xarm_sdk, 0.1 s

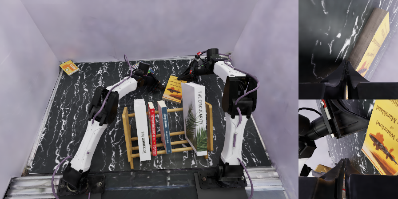R 496 -176 113, 31 82 -48, -14 -47 -87, 0. L 515 -91 11, 36 -69 -63, 28 -57 77, 0. Camera -119 4 830, 56 -1 -83, -4 -100 -2
right.set_servo_cartesian([496.4, -175.6, 112.7, -119.0, -2.1, -19.9])
right.set_gripper_position(0)
left.set_servo_cartesian([514.6, -90.7, 10.6, 129.2, -0.7, 27.3])
left.set_gripper_position(0)

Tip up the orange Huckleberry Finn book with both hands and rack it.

right.set_servo_cartesian([494.3, -179.8, 98.1, -120.4, 0.1, -20.9])
left.set_servo_cartesian([517.1, -79.7, 4.0, 131.1, -0.1, 28.0])
